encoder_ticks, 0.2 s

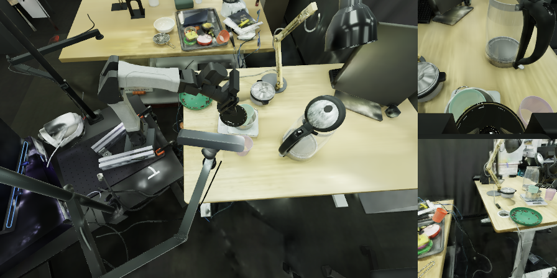R joints 6 91 74 -17 11 7, 452 19 165, 82 -11 -56, -13 -99 0, 26. Camera 318 -453 831, 3 46 -89, 100 -6 0
2113,3085,2885,1856,2170,2131,26

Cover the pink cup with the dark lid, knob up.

2043,3099,2904,1877,2144,2108,0
